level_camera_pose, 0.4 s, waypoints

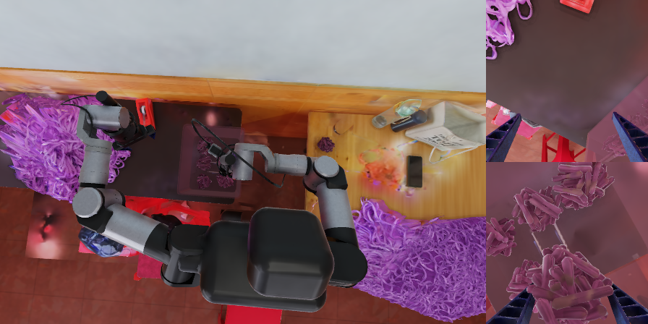R -77 1026 106, -34 93 12, 52 8 85, 72. L -432 955 177, -5 100 -6, 87 7 48, 102. Camera 1154, 0 100 10, 100 0 0
R481756277466593512552508585072 L392739294495600494587507548102

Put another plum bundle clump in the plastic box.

R479773277466593515550505586031 L392739294495600494587507548103
